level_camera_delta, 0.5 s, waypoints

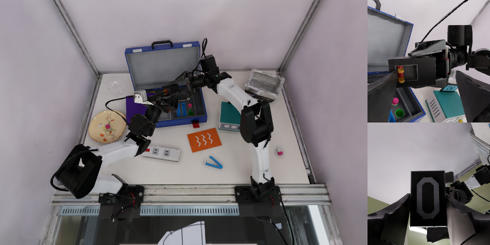R -66 698 573, -97 25 -6, 24 79 -57, 46. L -83 676 531, 35 -30 89, 72 -52 -46, 84. Camera 962, -2 86 50, 100 3 0

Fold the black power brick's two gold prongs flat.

R502502500499498501454 L474509503502499496499
